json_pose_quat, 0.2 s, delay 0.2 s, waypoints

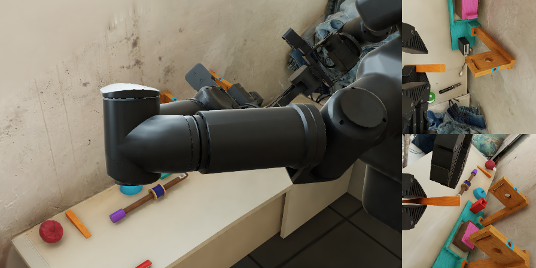R 370 -11 145, 25 73 -63, 65 -61 -45, 9. L 383 30 185, 37 -67 -64, -26 -74 63, 45. Camera -318 775 904, 60 -51 -61, -65 -76 0
{"right": {"position": [0.370, -0.011, 0.145], "rotation": [0.342, -0.861, -0.276, -0.257], "gripper": 0.009}, "left": {"position": [0.383, 0.030, 0.185], "rotation": [0.359, 0.904, -0.053, 0.224], "gripper": 0.045}}

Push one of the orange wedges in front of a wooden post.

{"right": {"rotation": [0.341, -0.861, -0.276, -0.257], "gripper": 0.000}, "left": {"position": [0.388, 0.021, 0.176], "rotation": [0.367, 0.902, -0.048, 0.222]}}
